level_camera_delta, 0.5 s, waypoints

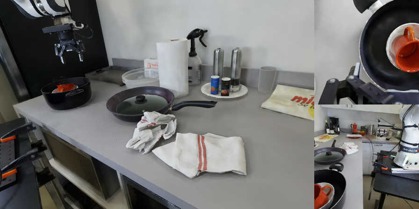R -457 186 959, 4 98 -21, -100 4 1, 88. Camera 398, -4 44 90, 100 9 0

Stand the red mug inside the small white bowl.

R498505505500499504499
